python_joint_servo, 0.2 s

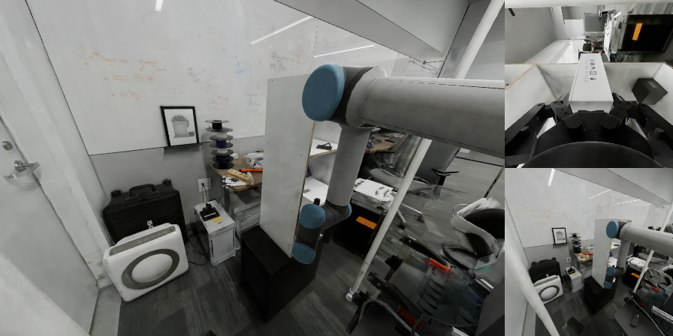R joints -182 -7 98 -91 148 270, 541 -94 -264, 50 -87 0, 0 0 -100, 85. Camera 168 511 216, 78 -48 -40, -52 -85 2
arm.servo_j([-3.177, -0.121, 1.712, -1.595, 2.585, 4.707])
arm.gripper.move(0.085)

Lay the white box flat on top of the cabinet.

arm.gripper.move(0.045)
